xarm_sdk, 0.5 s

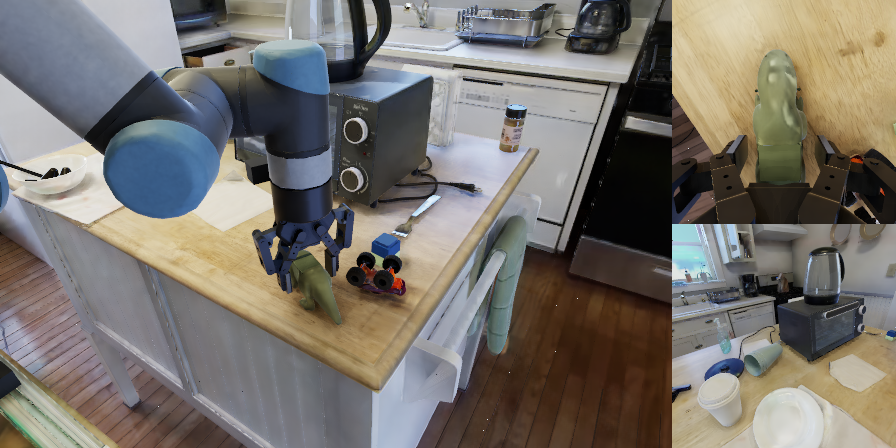R 367 -276 34, 0 -1 -100, 87 -49 0, 60. Camera 2 -557 419, 70 45 -55, 53 -85 -2
arm.set_servo_cartesian([367.5, -275.8, 33.5, 179.9, 0.4, 60.5])
arm.set_gripper_position(597)

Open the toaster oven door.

arm.set_servo_cartesian([367.8, -275.7, 64.2, 179.9, 0.4, 60.4])
arm.set_gripper_position(598)
